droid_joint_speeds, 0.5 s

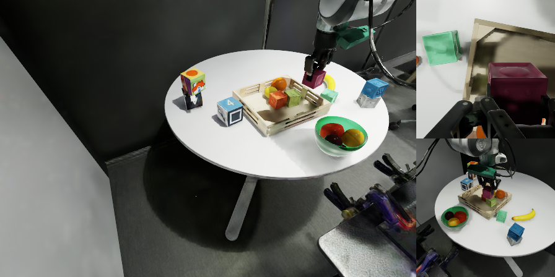R joints -10 28 1 -111 -2 140 -14, 620 -94 160, 1 0 -100, -13 99 0, 49. Camera 144 546 568, 65 -26 -71, -43 -90 -7

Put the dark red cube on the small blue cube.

[-0.19, -0.04, 0.00, -0.06, 0.00, 0.03, -0.44, 0.91]
